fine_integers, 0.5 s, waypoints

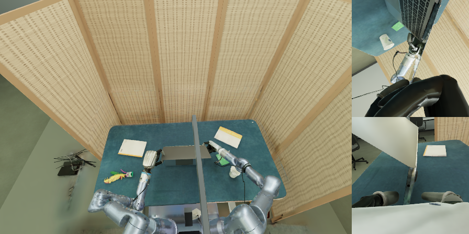R 505 -138 150, -12 95 -30, 99 9 -12, 34, tips -10 94 116, -29 126 145, -33 74 91, -46 78 77, -59 77 63. L 391 133 305, 23 -90 -37, 86 2 50, 4, tips 2 109 95, 25 117 127, 34 86 85, 42 90 62, 55 91 47. Camera -80 52 1272, 63 0 -78, -3 -100 -2
50473,-13800,14956,-14013,-14040,-8903,3360,-1014,9381,11551,-2949,12568,14470,-3320,7362,9081,-4603,7846,7714,-5864,7736,6320,39092,13293,30452,16040,11583,-4929,392,246,10931,9498,2539,11675,12685,3366,8606,8533,4164,9038,6157,5453,9083,4733

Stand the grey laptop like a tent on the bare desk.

50278,-13595,14356,-14134,-14085,-8772,0,-788,9828,10760,-2931,11430,14198,-3320,7362,9081,-4601,7846,7711,-5864,7736,6320,39087,13093,30252,16045,11592,-4886,0,254,10923,9529,2549,11516,12609,3366,8606,8533,4164,9039,6157,5453,9083,4733
